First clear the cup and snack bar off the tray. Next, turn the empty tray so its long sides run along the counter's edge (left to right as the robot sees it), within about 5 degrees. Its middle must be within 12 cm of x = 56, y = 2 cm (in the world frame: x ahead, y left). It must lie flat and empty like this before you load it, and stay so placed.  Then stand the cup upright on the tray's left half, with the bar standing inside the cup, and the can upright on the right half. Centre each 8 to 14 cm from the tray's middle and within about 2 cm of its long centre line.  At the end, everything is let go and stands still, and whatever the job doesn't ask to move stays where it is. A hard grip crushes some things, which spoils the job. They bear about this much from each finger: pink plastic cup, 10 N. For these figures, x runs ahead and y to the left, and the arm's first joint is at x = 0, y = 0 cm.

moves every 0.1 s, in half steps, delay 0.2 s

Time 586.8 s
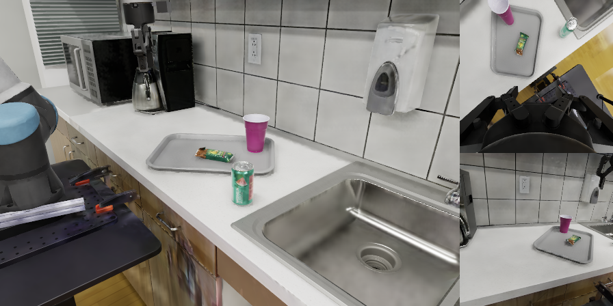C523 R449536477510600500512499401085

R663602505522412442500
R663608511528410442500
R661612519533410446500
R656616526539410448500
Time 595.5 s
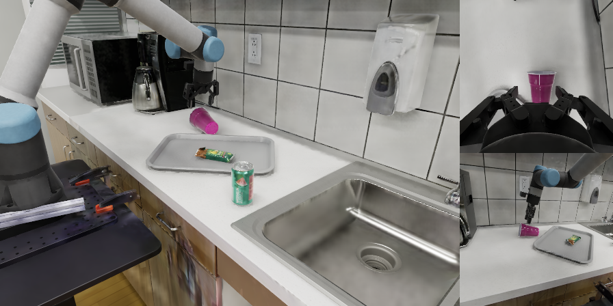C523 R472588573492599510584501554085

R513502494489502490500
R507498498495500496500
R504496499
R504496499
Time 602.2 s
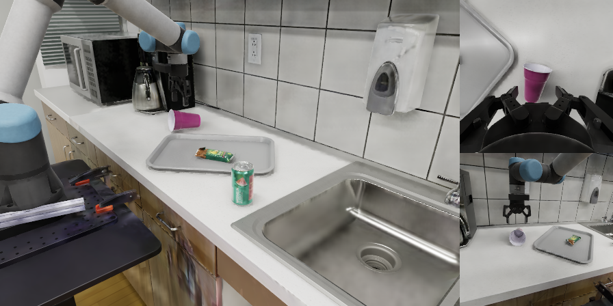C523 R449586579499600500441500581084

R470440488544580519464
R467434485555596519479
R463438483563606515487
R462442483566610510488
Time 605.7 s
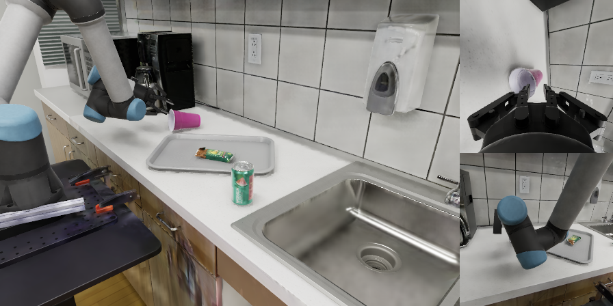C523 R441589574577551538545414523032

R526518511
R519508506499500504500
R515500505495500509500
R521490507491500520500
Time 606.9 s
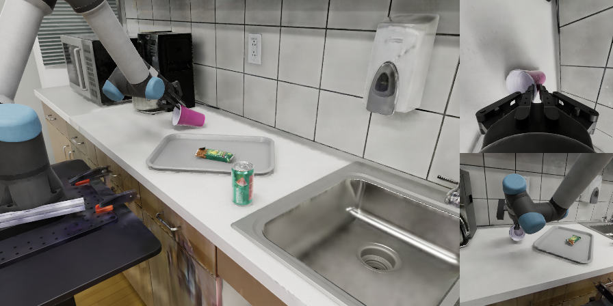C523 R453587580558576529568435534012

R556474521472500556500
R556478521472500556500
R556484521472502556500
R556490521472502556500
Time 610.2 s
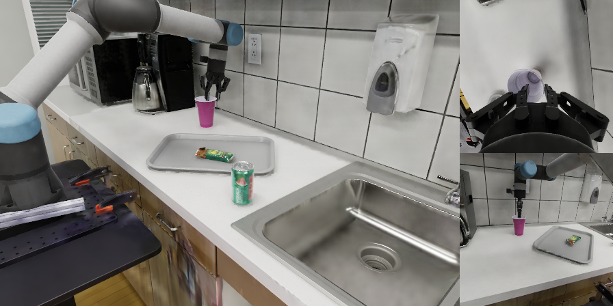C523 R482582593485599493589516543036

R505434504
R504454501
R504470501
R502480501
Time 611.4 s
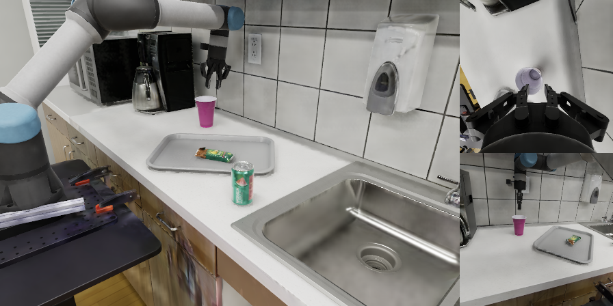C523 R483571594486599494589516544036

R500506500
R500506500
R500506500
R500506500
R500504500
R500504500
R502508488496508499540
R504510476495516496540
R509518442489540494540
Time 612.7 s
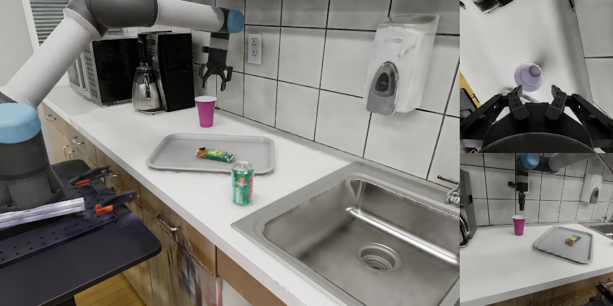C523 R484575587487599491595515527076

R529534334469614492507
R528536330468616495500
R528536330468618500500
R528536330469618504500
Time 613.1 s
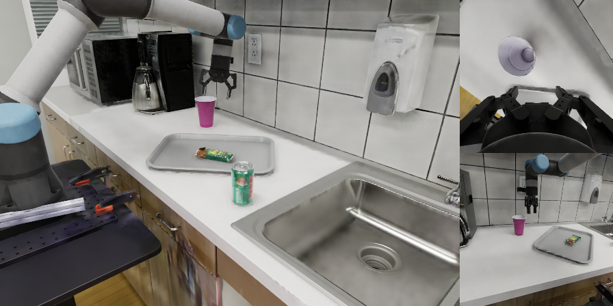C523 R487580568485598485597512481085

R528536330470618509500
R528536330470618513500
R526536329471618516500
R526536331474618521500
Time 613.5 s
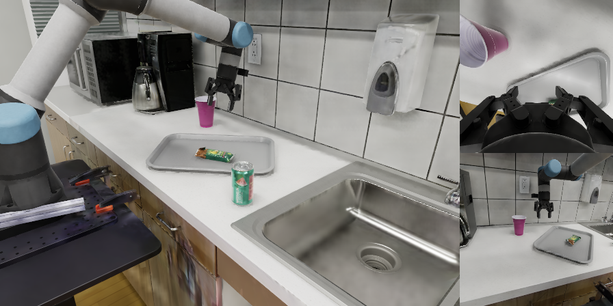C523 R491585547474595482576509436084

R526536331478618522500
R525536333481616525500
R527536334484616528500
R524534341488612530500
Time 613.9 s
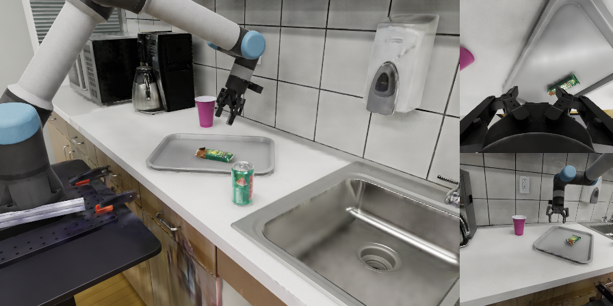C523 R495590527459591489536505407084

R524532350492606529500
R520524378494588523500
R516518404498568518500
R510508438498546512500
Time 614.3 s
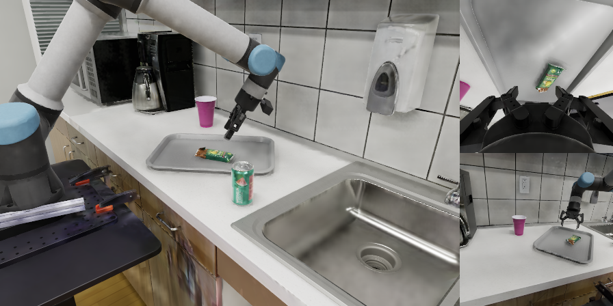C523 R498595508447585506491501400084

R507502462500528506500
R504498482501514504500
R503496492500508500500
R503494497
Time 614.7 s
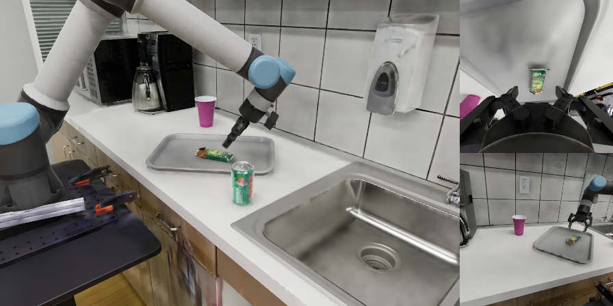C523 R499597500445582515473500404084

R500494500
R502494501
R502494501
hold
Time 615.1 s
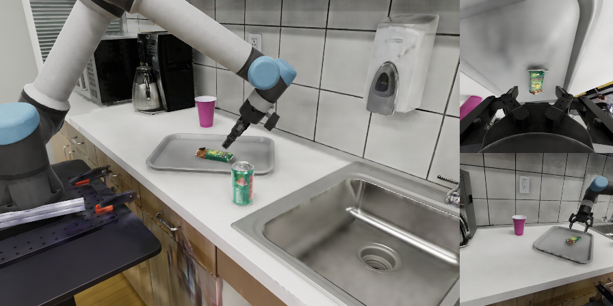C523 R499597500445582516471500404084

hold
hold
hold
hold
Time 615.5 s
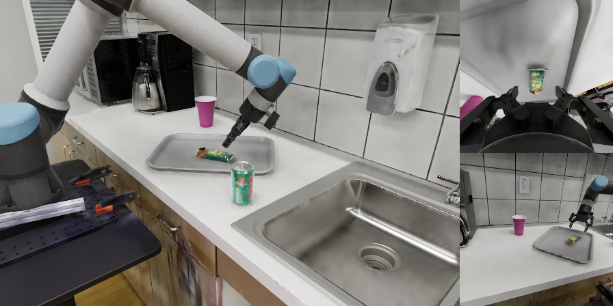C523 R499596500445582516471500404084

R497516501500500500493
R496528501500500500493
R491556501500502500493
R487580502501504503490
R486582504501504503460
R486578504501504503460
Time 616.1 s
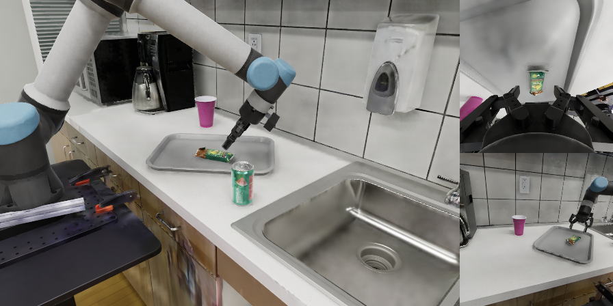C523 R499600500446582517471500404077

R489556502499502502460
R491536501499502502460
R494520500499500502460
R494510500499500502460
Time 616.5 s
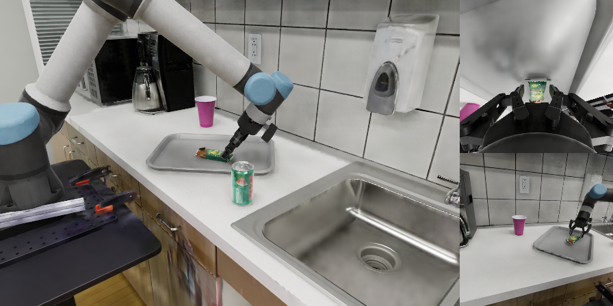C523 R498607501446582518470501405043

R496496501499500502463
R496484501499500502467
R492454518496492492470
R488424536495484484470
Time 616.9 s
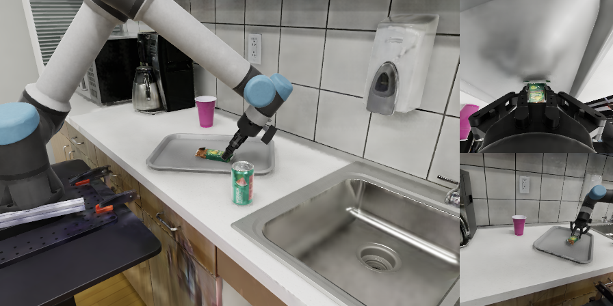C523 R497607500446582518469500405030

R481402574491468465470
R475388605488456449490
R470382633488446437490
R466380651491438427490
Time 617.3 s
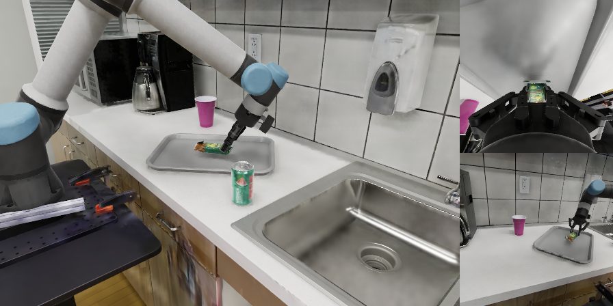C523 R496598506452587511477500403030

R462382662495436422490
R460382668500432420490
R459384672504432419490
R458386674511432419490
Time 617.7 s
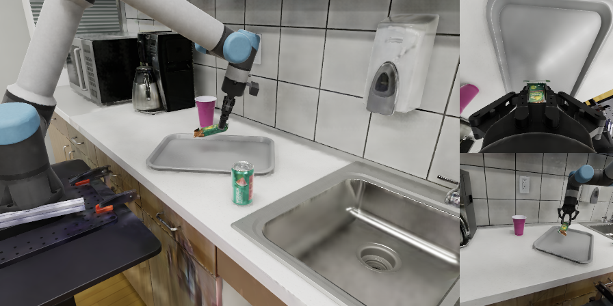C523 R493584524479598499503500400029

R457390677517432419490
R456392679523430419490
R455396681530430419490
R455400683535430421490
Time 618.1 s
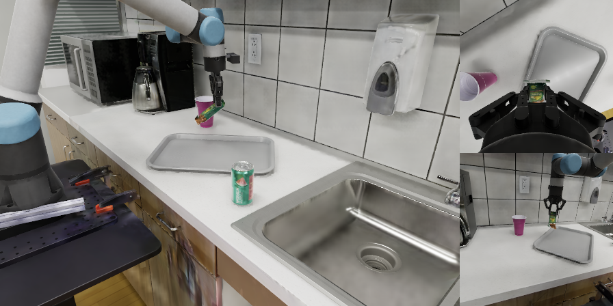C523 R488571545513599503531499405029

R452406684541430423490
R452412686546430427490
R452426680550432433490
R452440674553434438490
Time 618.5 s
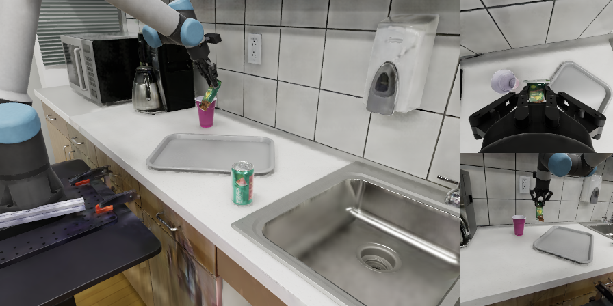C523 R484559567540588525556498417029

R457460644546446452490
R463476614538456462490
R472490575525470477490
R481500544515482486490
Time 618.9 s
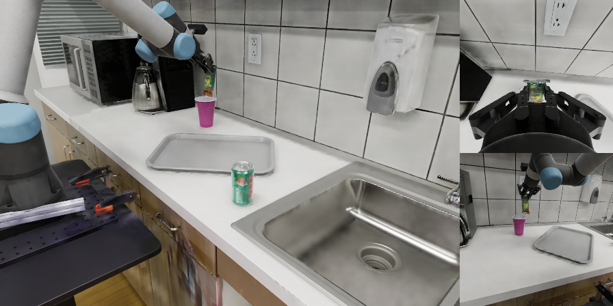C523 R479551586549569553575498434029

R488506523506490494490
R492510512503494497490
R494510506
R495510503
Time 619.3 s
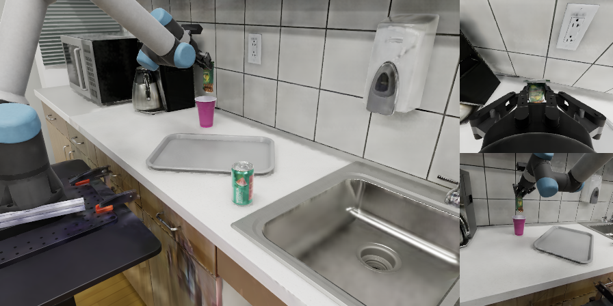C523 R477550592549562561579497439029

R495510503
R497508501
R498506499
R500502500
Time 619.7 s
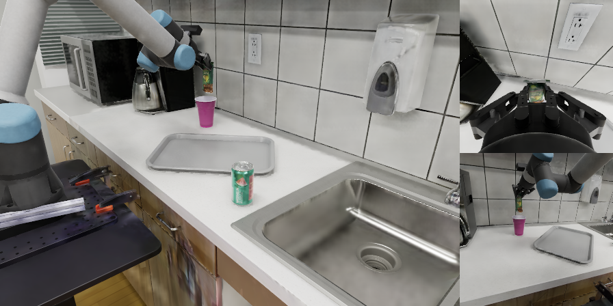C523 R477551592548562562580497440029

hold
hold
hold
R503510499
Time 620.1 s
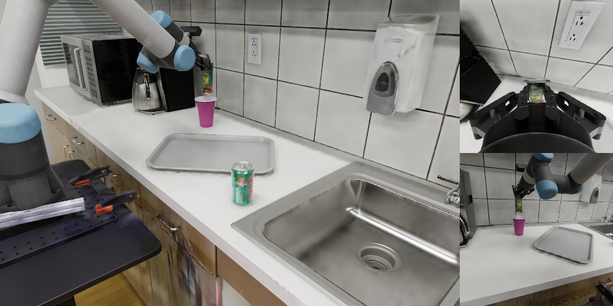C523 R477552592548562562580497440029

R501524498
R501560498
R501594498
R499624496
R499644496
R499634496
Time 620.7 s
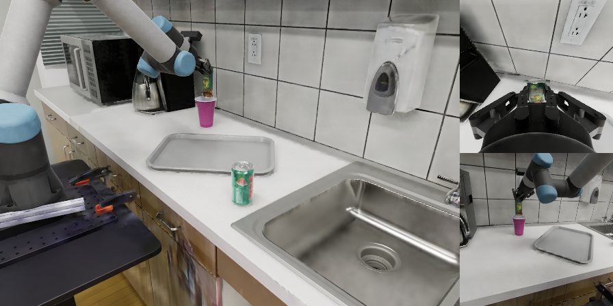C523 R477559592548562562580497440029

R499620496
R499594497
R501576498
R501552498500502500524
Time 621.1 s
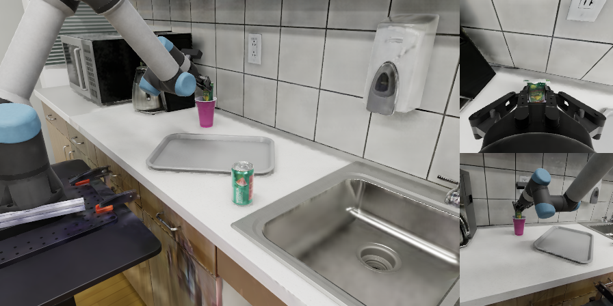C523 R476575592548562562580497440029

R501534498500502500524
R501518498500502500524
R501510498500500500524
R501504498500500500517
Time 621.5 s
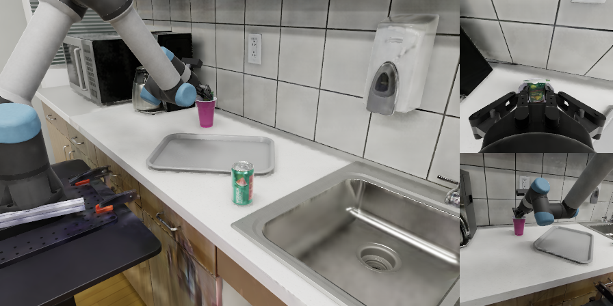C523 R476581592548562562580497440036

hold
hold
hold
hold
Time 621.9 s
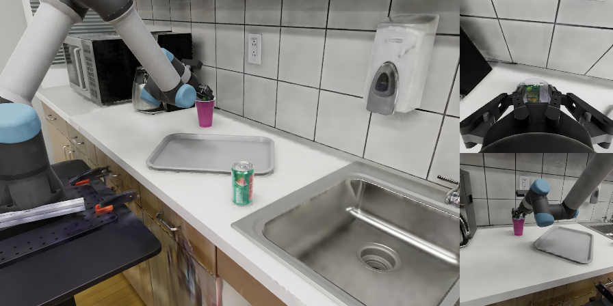C523 R476582592548562562580497440053

R495490490
R487480481
R473460461
R462440445
R457442422496490501500
R456450405490480503500
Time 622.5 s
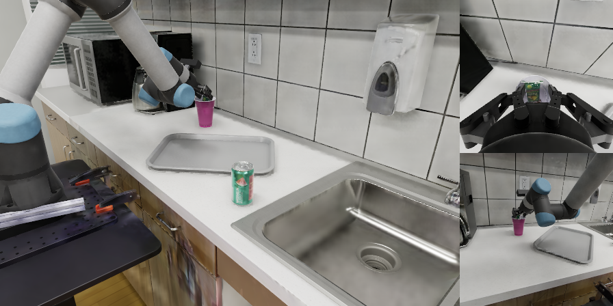C523 R474580589548562562580497440053

R461474379481458506500
R464498357471438509500
R468516339465422509493
R469528329459410507493
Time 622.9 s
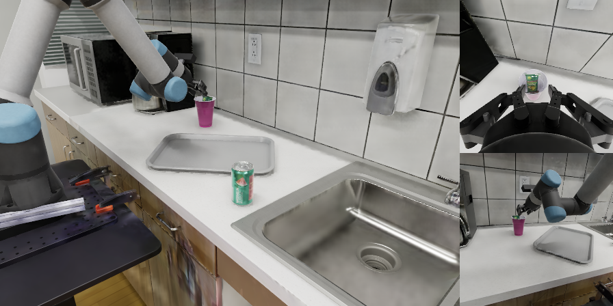C523 R469575577540567563586495449053

R469534323459404503493
R471536319458402498490
R471538317458400492500
R472540315460400488500
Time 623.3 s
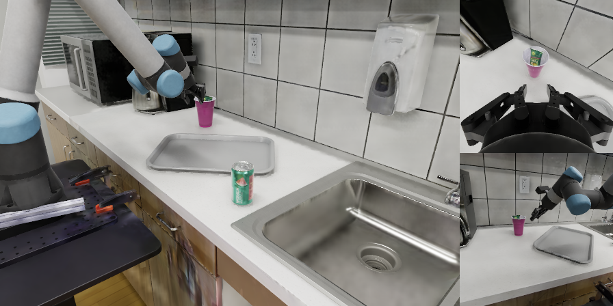C523 R466580556515579560599492486046

R472540315462400483500
R472540315463398479500
R474542316464398475500
R474542314466398469500
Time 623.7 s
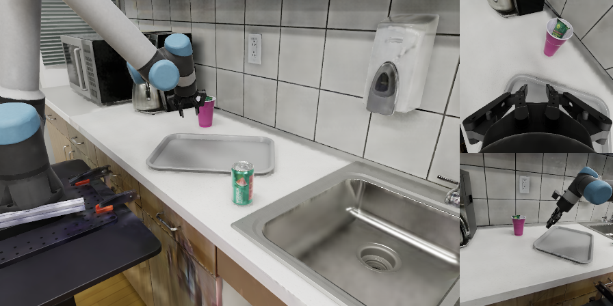C523 R463585534497588548595487528043

R476542315469396466500
R476542315472396463500
R478542315478396459500
R478544315481396458500
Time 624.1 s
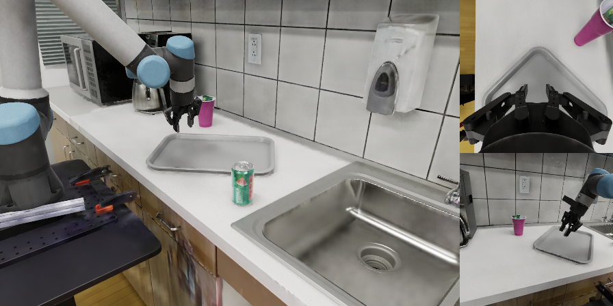C523 R460591512492594532572483567043

R479548326487402458500
R482552335491406459500
R486552373494428466500
R489552408498446476500
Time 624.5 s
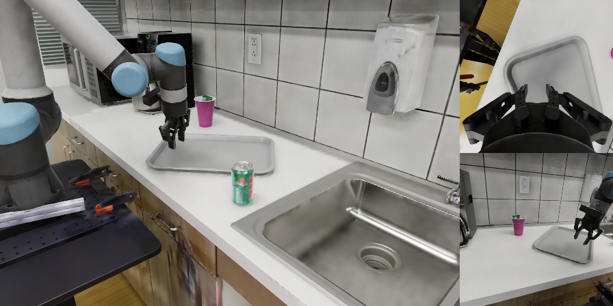C523 R458596490497597524535479591043

R494538443499468485500
R496526467499482491500
R499514483499490496500
R501506492
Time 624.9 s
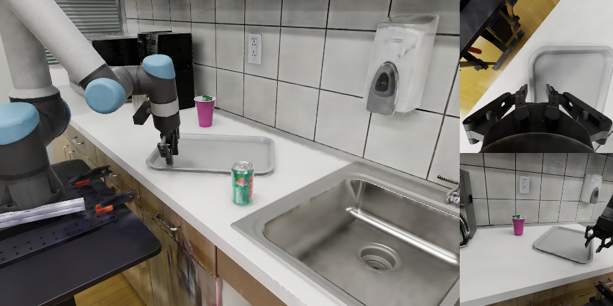C523 R457602480502597523512477597043

R501502496
hold
hold
hold
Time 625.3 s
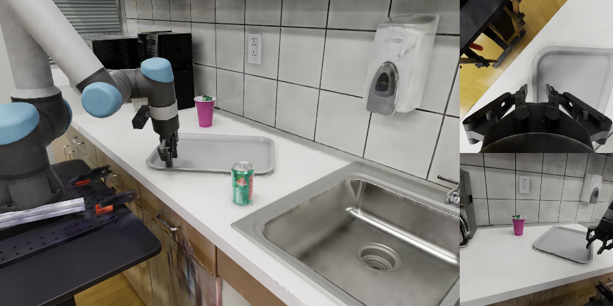C523 R457603479502597523510477597043

hold
R497512501
R495524503
R492534504
R492542506
R492538504
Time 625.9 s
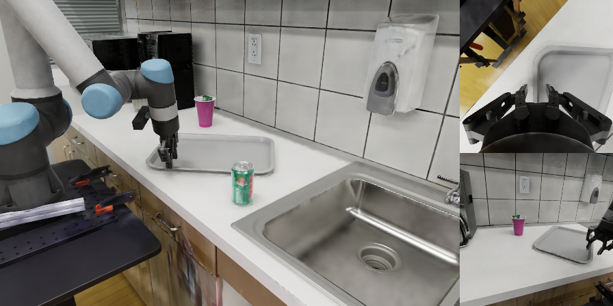C523 R457605479502597522510478597043

R494530504
R497518503500502500460
R497508503500502500460
R497500503500502500460
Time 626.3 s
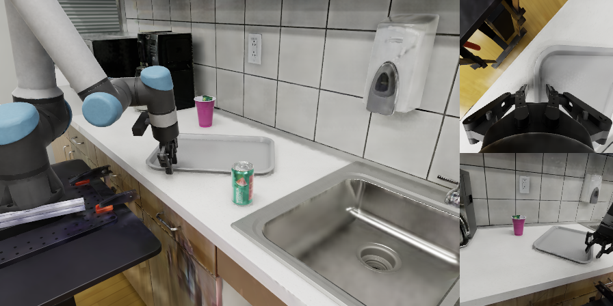C523 R456609479502597522510478597043

R497496503
R494490506500504500473
R490484511500508500485
R473482531500524500485
